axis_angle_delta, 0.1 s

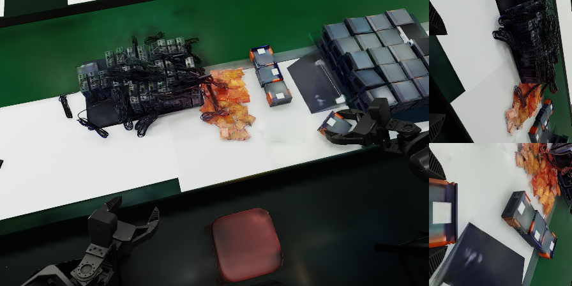R 550 -421 38, 63 48 -61, 61 -80 -1, 79. L 426 205 122, 71 -43 -56, -51 -86 0, 94. Camera 235 50 885, 37 -9 -92, -24 -97 0

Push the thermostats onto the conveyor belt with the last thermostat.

right position: 0.8 0.5 0.2; rotation: 0.26 -0.30 -0.92 1.7; gripper: 6.1
left position: 0.0 0.0 0.0; rotation: 0.76 0.65 -0.02 0.1; gripper: 9.4
